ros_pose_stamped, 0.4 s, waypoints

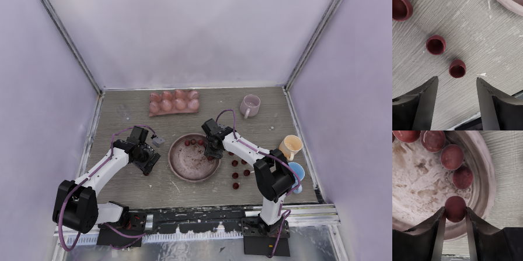R 306 -70 61, 27 9 -96, -15 -98 -13, 28. L 233 232 81, 23 -20 -95, -60 -80 2, 55. Camera -105 -13 1002, 50 2 -86, 5 -100 0
right_pose: {position: {x: 0.3061, y: -0.0697, z: 0.0615}, orientation: {x: -0.986, y: 0.084, z: -0.130, w: 0.056}}
right_gripper: {position: 0.0283}
left_pose: {position: {x: 0.2328, y: 0.2317, z: 0.0809}, orientation: {x: 0.937, y: -0.314, z: 0.142, w: 0.057}}
left_gripper: {position: 0.0551}

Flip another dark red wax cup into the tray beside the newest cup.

right_pose: {position: {x: 0.3032, y: -0.0787, z: 0.0556}, orientation: {x: -0.986, y: 0.099, z: -0.136, w: -0.010}}
right_gripper: {position: 0.0228}
left_pose: {position: {x: 0.2239, y: 0.2389, z: 0.0676}, orientation: {x: 0.952, y: -0.294, z: 0.085, w: 0.025}}
left_gripper: {position: 0.0546}
